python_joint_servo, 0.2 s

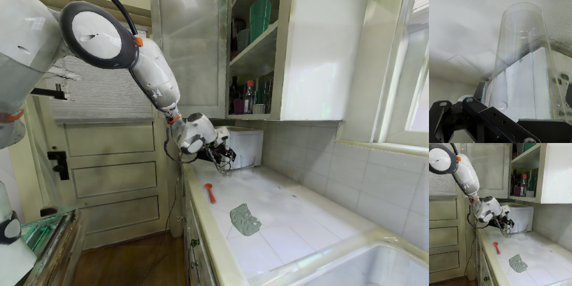R joints -15 38 26 -113 8 195 -28, 764 110 114, 69 23 -69, -31 95 0, 90. Camera 289 -475 353, 54 82 -19, 83 -55 1
arm.servo_j([-0.260, 0.670, 0.447, -1.978, 0.138, 3.399, -0.490])
arm.gripper.move(0.090)

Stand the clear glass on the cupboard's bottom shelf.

arm.servo_j([-0.258, 0.669, 0.446, -1.973, 0.151, 3.387, -0.501])
